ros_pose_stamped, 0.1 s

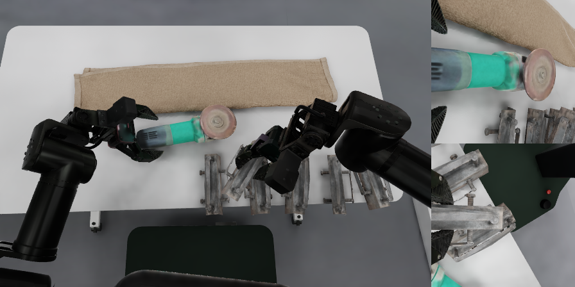R 325 -115 110, -15 41 -90, 51 81 29, 34. L 444 101 31, 14 -71 -69, -98 -20 0, 95. Camera 152 -2 858, 31 -5 -95, -1 -100 4
right_pose: {position: {x: 0.3247, y: -0.1151, z: 0.1104}, orientation: {x: -0.245, y: -0.943, z: -0.184, w: 0.126}}
right_gripper: {position: 0.0345}
left_pose: {position: {x: 0.4440, y: 0.1014, z: 0.0309}, orientation: {x: 0.711, y: -0.584, z: 0.304, w: 0.249}}
left_gripper: {position: 0.0948}

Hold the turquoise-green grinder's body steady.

right_pose: {position: {x: 0.3452, y: -0.1401, z: 0.1133}, orientation: {x: -0.297, y: -0.929, z: -0.190, w: 0.111}}
right_gripper: {position: 0.0000}
left_pose: {position: {x: 0.4452, y: 0.0917, z: 0.0219}, orientation: {x: 0.711, y: -0.584, z: 0.303, w: 0.250}}
left_gripper: {position: 0.0906}
